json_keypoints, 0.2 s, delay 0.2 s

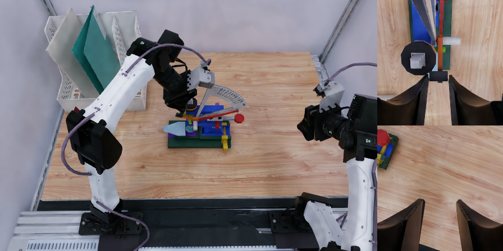R 228 -300 241, 78 26 -57, 34 -94 4, 40. L 307 66 234, -1 -55 -84, -100 0 1, 22. Camera -200 51 920, 53 0 -85, -1 -100 -1
{"right": {"points": [134.3, -330.6, 309.8, 217.8, -271.6, 240.2, 238.3, -328.0, 242.8]}, "left": {"points": [307.8, 132.1, 334.6, 285.9, 66.3, 234.5, 327.5, 66.1, 234.2]}}

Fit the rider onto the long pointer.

{"right": {"points": [134.0, -330.6, 309.6, 217.4, -271.1, 239.9, 238.1, -328.3, 242.6]}, "left": {"points": [305.9, 135.6, 336.4, 294.3, 65.7, 239.1, 314.3, 65.3, 239.0]}}
